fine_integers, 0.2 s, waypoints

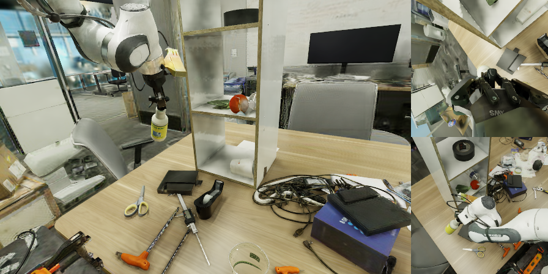R 657 255 369, 42 32 -85, -54 -67 -52, 31. Camera 118 -332 563, 74 54 -41, 56 -83 -7
65683,25453,36882,-24766,9222,-3999,3132

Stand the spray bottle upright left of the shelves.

68609,27624,33594,-26008,7992,-4598,13
